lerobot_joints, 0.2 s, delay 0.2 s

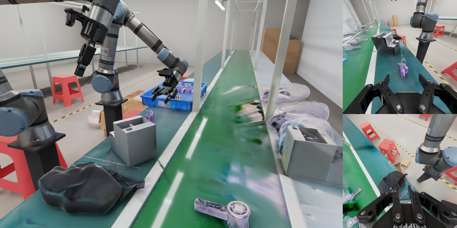R joints -60 -75 -100 -120 74 167, 330 -350 349, -21 -44 -87, -74 65 -15, 31. L joints -72 -104 -118 -87 46 143, 429 106 118, -22 -80 -56, -95 30 -5, 87. Camera 835 -917 477, -29 89 -36, 95 31 1
{"right_j1.pos": -60.1, "right_j2.pos": -75.2, "right_j3.pos": -100.0, "right_j4.pos": -119.9, "right_j5.pos": 73.9, "right_j6.pos": 166.7, "right_grip.pos": 36, "left_j1.pos": -71.8, "left_j2.pos": -104.0, "left_j3.pos": -118.3, "left_j4.pos": -87.3, "left_j5.pos": 46.1, "left_j6.pos": 143.3, "left_grip.pos": 100}

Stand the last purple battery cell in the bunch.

{"right_j1.pos": -60.1, "right_j2.pos": -75.2, "right_j3.pos": -100.0, "right_j4.pos": -119.9, "right_j5.pos": 73.9, "right_j6.pos": 166.7, "right_grip.pos": 36, "left_j1.pos": -71.6, "left_j2.pos": -103.6, "left_j3.pos": -117.9, "left_j4.pos": -88.0, "left_j5.pos": 46.3, "left_j6.pos": 143.5, "left_grip.pos": 100}
